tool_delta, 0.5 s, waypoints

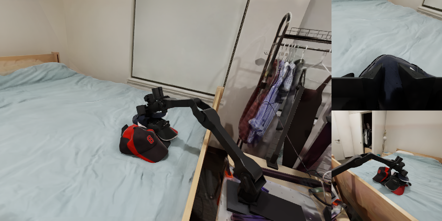R -80 463 984, -55 52 65, 77 0 64, 23. Camera 592, 5 42 91, 99 -11 0

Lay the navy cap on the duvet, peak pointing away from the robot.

R513500492500503500477
